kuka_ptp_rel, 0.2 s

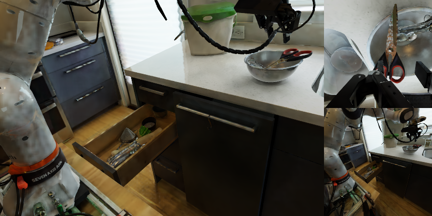R joints -11 35 -25 -74 25 126 -23, 719 -375 172, 35 -10 -93, 32 95 2, 53. Camera -72 -589 399, 59 62 -52, 65 -75 -14

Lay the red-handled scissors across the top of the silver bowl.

PTP_REL {A1 0.06, A2 -0.08, A3 0.00, A4 -0.12, A5 -0.05, A6 0.05, A7 0.04}
GRIP(53.0)
